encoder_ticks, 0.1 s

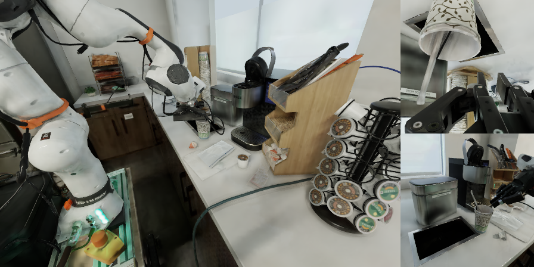R joints 1 -14 11 -149 81 142 -114, 482 196 181, 35 68 -65, -88 48 2, 21. Camera 203 -551 483, 34 81 -49, 90 -43 -8
2064,1885,2174,358,2965,3662,756,21

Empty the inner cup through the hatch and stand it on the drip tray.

2064,1886,2170,354,2980,3669,734,22
